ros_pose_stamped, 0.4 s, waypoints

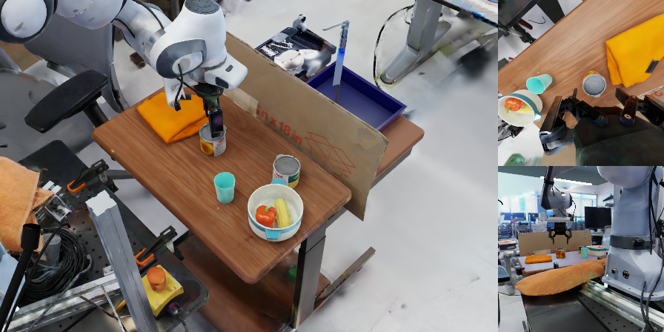R 603 31 92, 0 -1 -100, 46 89 -1, 88. Camera 17 -771 1175, 41 46 -78, 75 -66 0
pose: {position: {x: 0.6032, y: 0.0307, z: 0.0922}, orientation: {x: 0.237, y: 0.971, z: -0.004, w: 0.001}}
gripper: {position: 0.0880}

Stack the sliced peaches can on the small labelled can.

pose: {position: {x: 0.6035, y: 0.0309, z: 0.0254}, orientation: {x: 0.235, y: 0.972, z: -0.002, w: -0.002}}
gripper: {position: 0.0882}
